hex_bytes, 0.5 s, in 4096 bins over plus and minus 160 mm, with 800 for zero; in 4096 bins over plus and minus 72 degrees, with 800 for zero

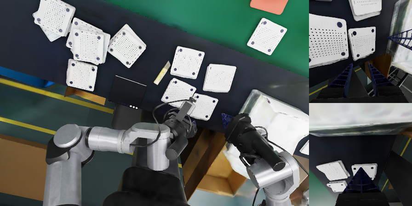R 281 712 -420, -13 99 4, -31 0 -95, 0. L 140 718 -439, 47 87 -16, 81 -50 -31, 50. Camera 767, 0 89 -46, 100 0 0

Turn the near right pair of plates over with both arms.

81A7FC8B6800800800FFF7F37F881F8087FF7D2842
